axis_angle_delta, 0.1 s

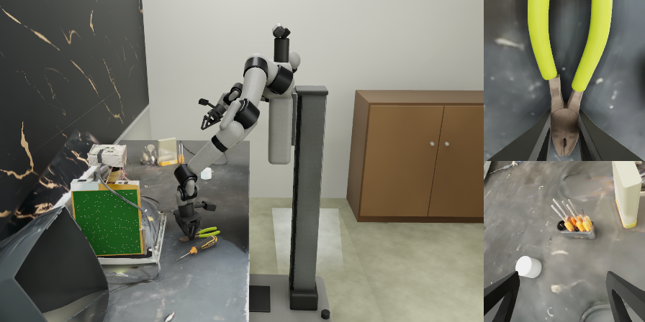R 389 -361 201, 57 56 -60, 40 -83 -40, 76. L 354 414 13, -8 -3 -100, -57 82 2, 23. Base. Camera 95 1886 842, 5 -94 -34, -100 -5 0

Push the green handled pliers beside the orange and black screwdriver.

right position: 0.0 0.0 0.0; gripper: 7.6
left position: 0.0 0.0 0.0; rotation: -0.89 0.29 -0.35 0.1; gripper: 0.0
base: 0.0 0.0 0.0
